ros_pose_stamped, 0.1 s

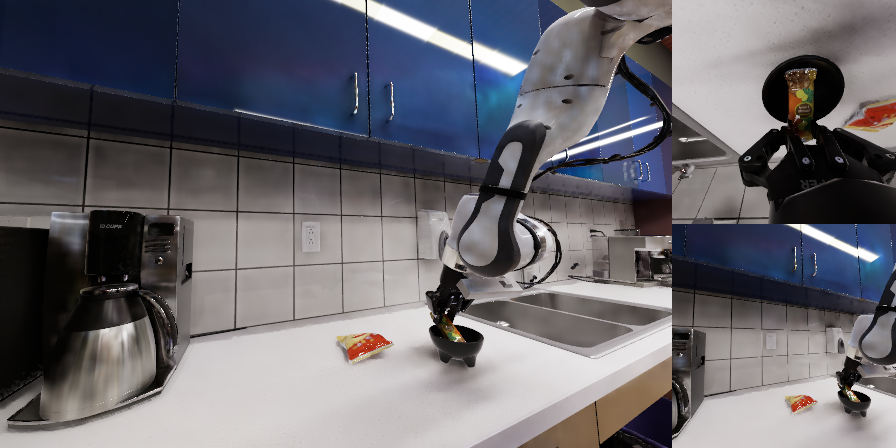R 518 -44 79, 42 -5 -91, 13 99 1, 33. Camera 33 447 291, 93 -36 8, -36 -93 -2
pose: {position: {x: 0.5179, y: -0.0443, z: 0.0790}, orientation: {x: 0.066, y: 0.974, z: -0.009, w: 0.216}}
gripper: {position: 0.0327}

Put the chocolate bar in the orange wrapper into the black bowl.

pose: {position: {x: 0.5178, y: -0.0447, z: 0.0800}, orientation: {x: 0.065, y: 0.974, z: -0.012, w: 0.215}}
gripper: {position: 0.0651}
